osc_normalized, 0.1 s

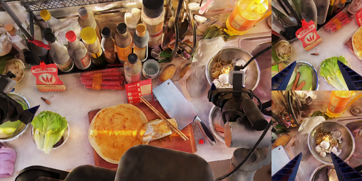R 417 -231 170, 70 11 -71, 19 -98 4, 73. L 242 417 199, 52 -22 -83, -38 -93 1, 103. Camera 137 27 1096, 21 4 -98, 18 -98 0

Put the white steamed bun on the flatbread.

[-0.034, -0.043, -0.044, -0.053, 0.078, 0.033, -0.38, 0.000, 0.000, 0.000, 0.000, 0.000, 0.000, -1.00]
